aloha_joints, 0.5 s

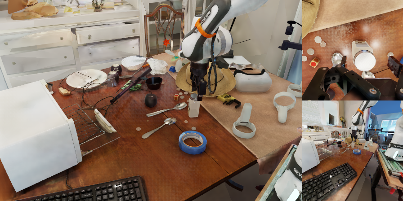R joints -4 16 -15 -132 5 148 -73, 493 -173 109, -1 -1 -100, -77 63 0, 81. Camera 4 642 694, 57 -61 -55, -73 -68 0
[-0.071, 0.278, -0.255, -2.308, 0.092, 2.576, -1.281, 0.91]

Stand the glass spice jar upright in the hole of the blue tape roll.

[-0.093, 0.360, -0.225, -2.298, 0.151, 2.649, -1.310, 0.90]
